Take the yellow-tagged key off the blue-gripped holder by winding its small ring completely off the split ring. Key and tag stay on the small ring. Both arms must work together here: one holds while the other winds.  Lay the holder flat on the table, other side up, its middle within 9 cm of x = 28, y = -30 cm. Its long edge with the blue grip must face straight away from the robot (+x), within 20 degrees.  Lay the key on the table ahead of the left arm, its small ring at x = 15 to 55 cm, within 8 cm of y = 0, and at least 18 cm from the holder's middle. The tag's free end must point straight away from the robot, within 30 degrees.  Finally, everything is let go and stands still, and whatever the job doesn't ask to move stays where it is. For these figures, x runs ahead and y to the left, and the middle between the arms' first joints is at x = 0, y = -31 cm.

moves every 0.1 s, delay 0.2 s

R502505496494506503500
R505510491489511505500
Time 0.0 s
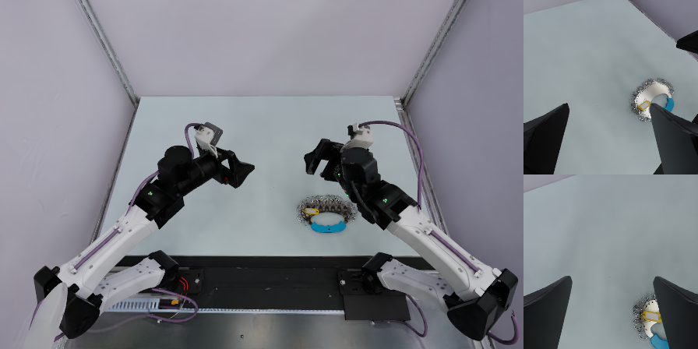C559 R540674368475536590591539510085 L487669362568519571573476436085

R507514488484517507493
R510514486482520509493
R512515486481523509492
R515518485480524509500
R515521484480524509494
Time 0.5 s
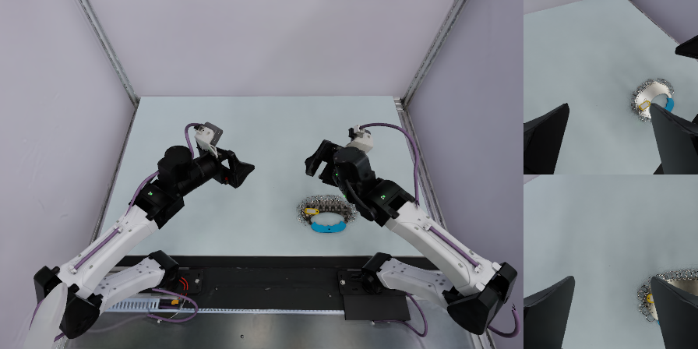C559 R541678365482548586589545493079 L487669362568519571573476436085

R515522483480524508500
R515523482480524508494
R514523482480524508500
R513525482480524508495
R513526481480524508500
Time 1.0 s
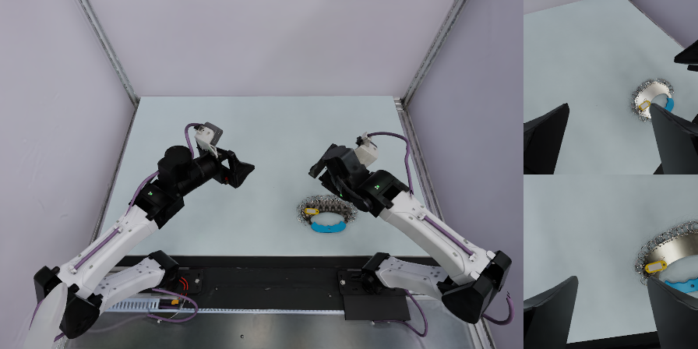C559 R544686360496567574578548461071 L487669362568519571573476436085

R511528480479523509494
R511529480479523510500
R511531480479523510494
R511533479478523510500
R510539477477522509494
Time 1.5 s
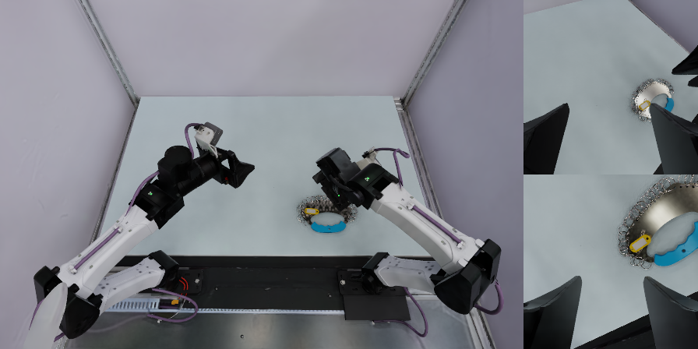C559 R547695355505582557560542433064 L487669362568519571573476436085

R511544475476522508500
R511546474475521508494
R510545475476521508500
R509542476477520508494
R506537478479518508500
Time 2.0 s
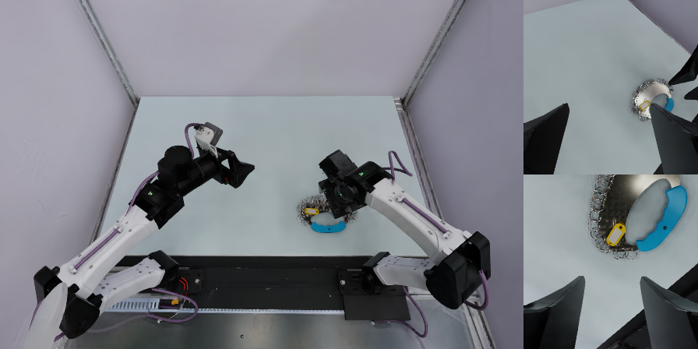C559 R550708350507594534537529412056 L487669362568519571573476436085

R504531481483516507500
R502521486488511505500
R502518488490509504500
R503516489491508503500
R504517489490509503500
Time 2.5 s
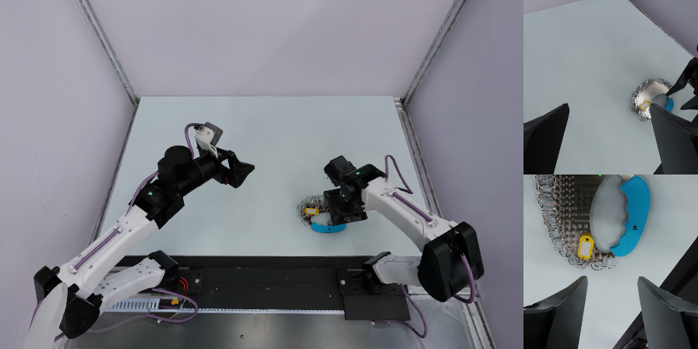C559 R552719345503599514518514403052 L487669362568519571573476436085

R505517488490508502500
R504516488491507502500
R505515488491507502500
R505514488491507501500
R505513489492506501500
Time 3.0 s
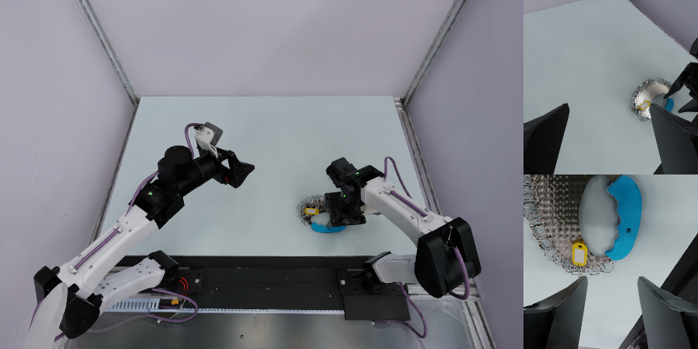C559 R552723344500600508511508401052 L487669362568519571573476436085

R504511489493504500500
R504508489494503500500
R504506490495503499500
R505506491495503499500
R505506491495503499500
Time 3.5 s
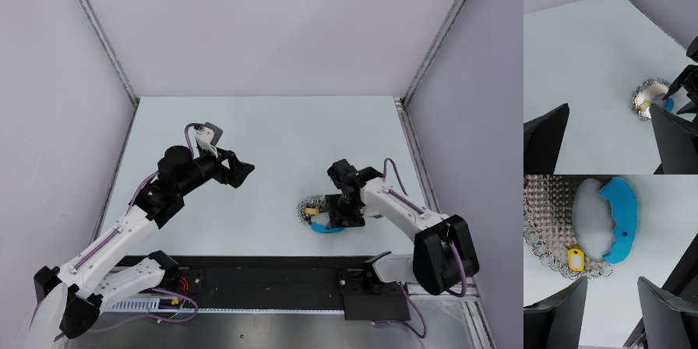C559 R552725343498600505507506400052 L487669362568519571573476436085

R505506490495502499500
R505505491495502499500
R503503493496501499500
R503502495497501499500
R502501495
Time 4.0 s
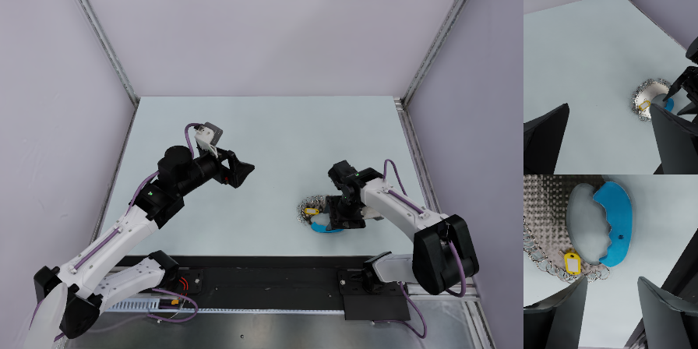C559 R553727342498600503505503400052 L487669362568519571573476436085

R501500497
R501500498
hold
hold
hold
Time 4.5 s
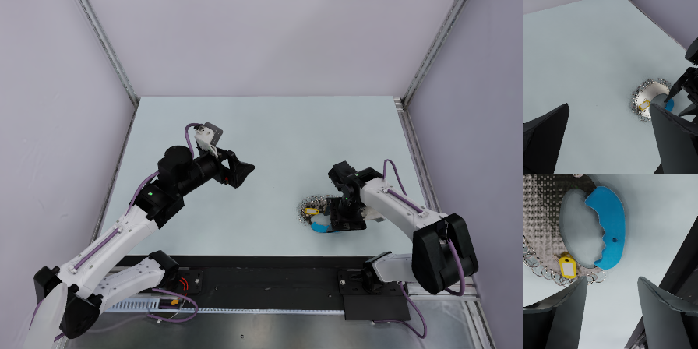C559 R554727341499600501505501400052 L487669362568519571573476436085

hold
R499510500500500500495
R498519500500500500495
R498519500
R496519504
R494515508504500502500
R493516508504499502500
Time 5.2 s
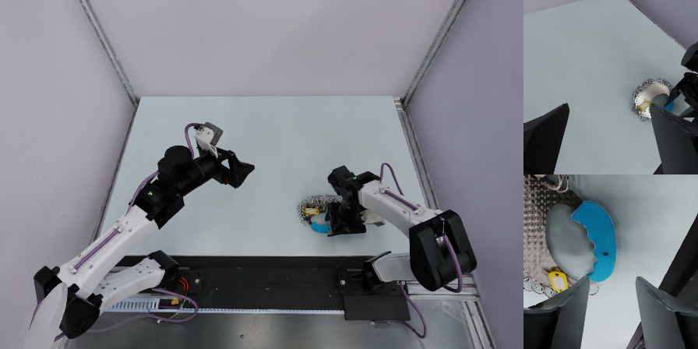C559 R555732339501600497504497400048 L487669362568519571573476436085

R494515507503499501500
R494512507504499501500
R494510507504499501500
R495508506504499501500
R495508506503499501500
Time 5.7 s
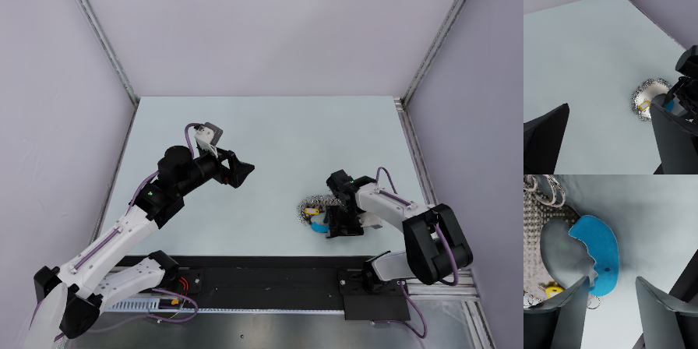C559 R555737339500600498503498400048 L487669362568519571573476436085

R495509506503499501500
R495509506
R496506505
R496505504
R497505503
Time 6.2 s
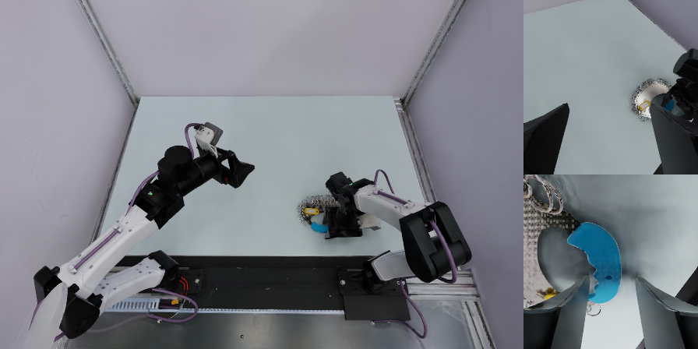C559 R554740339500600499503499400047 L487669362568519571573476436085

R497505503
R497505503
R498505502
R498505501
R499504501
R499504500
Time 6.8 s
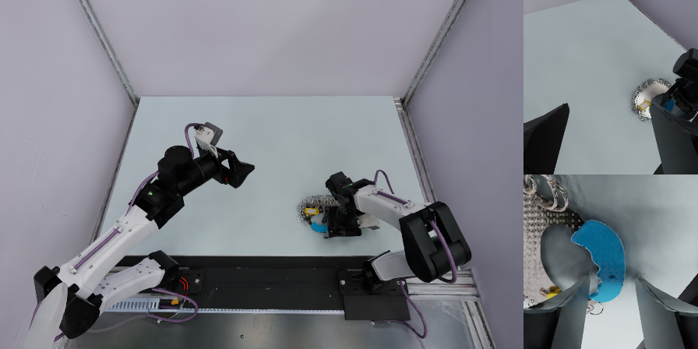C559 R554740340499600500503500400047 L487669362568519571573476436085

R499504500
R499504500
R499504500
R499504500
R499504500
R499504500
R499504500
R500504500500499499460
R500504500500499499460
R500504499500499499464
R501501500500499499473
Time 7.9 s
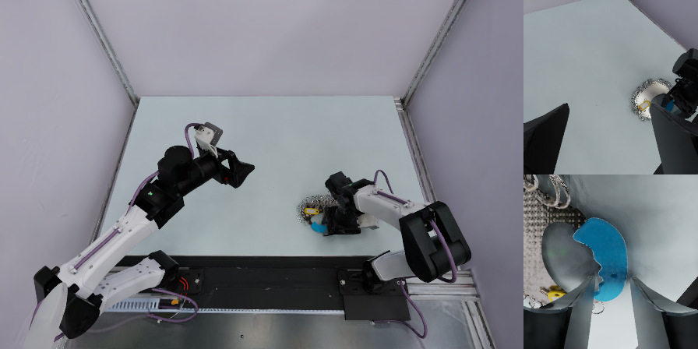C559 R553740341498600501503501400032 L487669362568519571573476436085

R501501500500499499474
R501501500500499499474
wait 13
R501494500 L502501498501498500500
R501486500 L504502495501496501500
R501479500 L506503493502494501494
R501472500 L505502493502493501494
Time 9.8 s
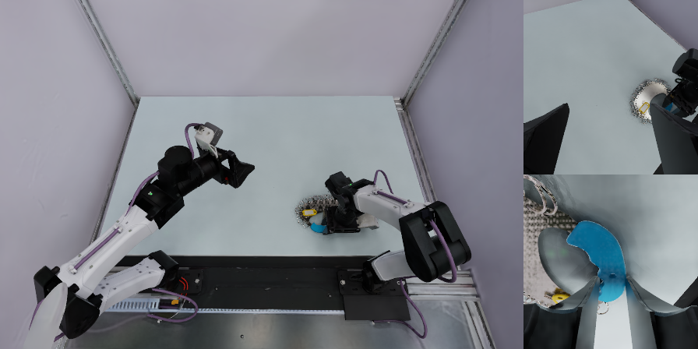C559 R553740341498600501503501400027 L487669362568519571573476436085

R500466503 L502501495503491501492
R498463506503499500490 L500500497503490500500
R497459513508494498490 L501500497503489500494
R497457518513489496490 L501500497504489500500
R497455523517484494490 L501498498504489499494
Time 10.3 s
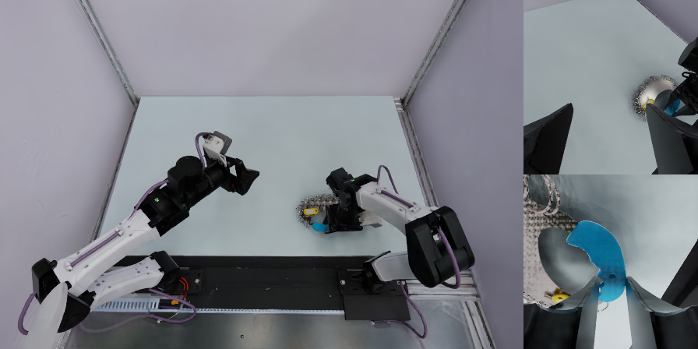C559 R553734340499600499503499400027 L491671358564521574577480439076

R498454526520482493490 L501497499504489499500
R499455527521481492490 L500496500504488498494
R500455527521480491490 L501496500504488498500
R500454527522479491490 L502498501504489499495
R499452529523479491490 L503500501504489499500
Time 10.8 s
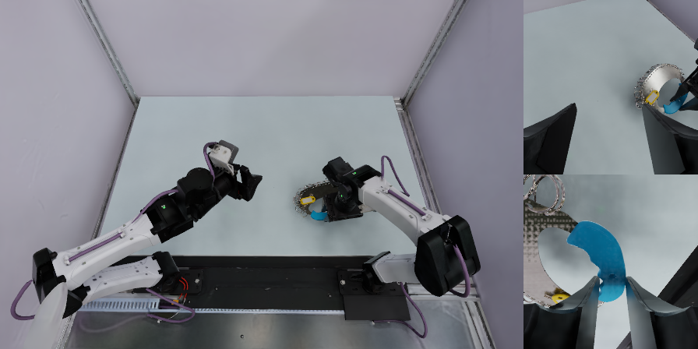C559 R551721346503599514518513403027 L493672354557520580582484445068

R498452529524479491490 L503501501504489499494
R497451530524479491490 L503500500504489499500
R497450530525480491490 L503499500503489499494
R496449532526480492490 L502499501503489499500
R494447533527480492490 L502499501503489499494
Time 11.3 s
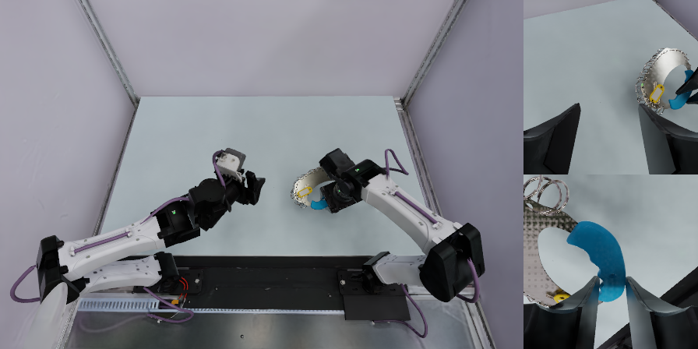C559 R550711352506594532541527413027 L495674353550518585587488452060

R492445534528480493490 L502497501504489498500
R490444535529480494490 L503497500504489498494
R490443535529480494490 L503496500504489498500
R489442534530480494490 L503497500504489498494
R488440534531480495490 L503497501503489498500
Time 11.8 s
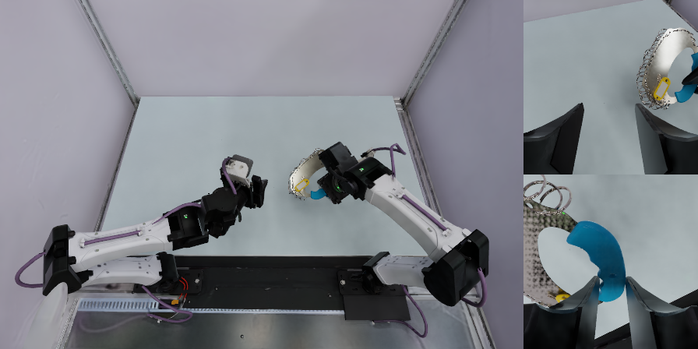C559 R548701358504586550562537431027 L497675351541516590591492459052

R486439533531480495490 L503495501503490498494
R485437532532481496490 L504495501503490498500
R484436532532481496490 L505493501504490497495
R483435531532481496490 L506490501504490496500
R482434530533481497490 L506488502504490496494
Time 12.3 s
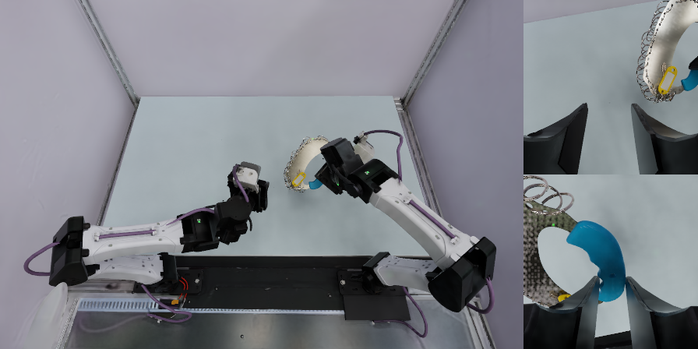C559 R544693364496575566579543456027 L499679351533515593595497468045

R481433529533481497490 L505487502504490495500
R480433527533481498490 L506486502504490495494
R479434524532480498490 L506487502504490495500
R477435521531479499490 L507488502504490496494
R476437519531479499490 L507489502504491496500
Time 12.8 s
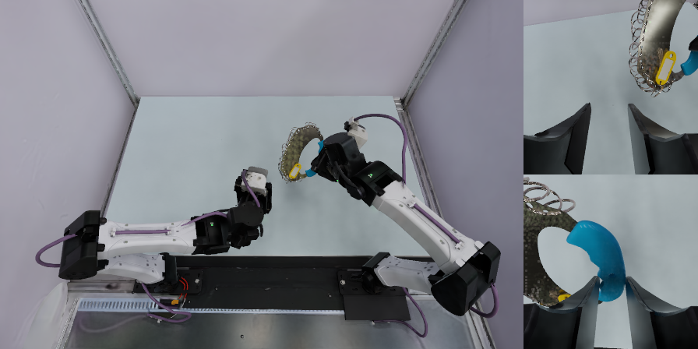C559 R540683370486560579589542484027 L501680351524513596597500476037

R475437518531478499490 L506489502504491497494
R475438516532479499490 L506489502504491497500
R475438515532478500490 L506489502504491497494
R475438514532478500490 L507490502504491498500
R475437513532479500490 L507491502504491499494
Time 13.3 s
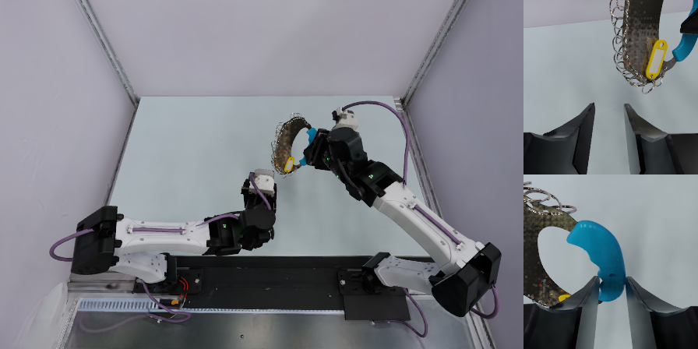C559 R533675375470545584592536514027 L503681352515509598599500484029

R475435512532479500490 L507491502504491499500
R476437512532479500490 L506491502504491499494
R476439512532479499490 L506491502504491499500
R482445510527484501490 L504491501503493499500
R482445508526485502490 L505491501503493499500
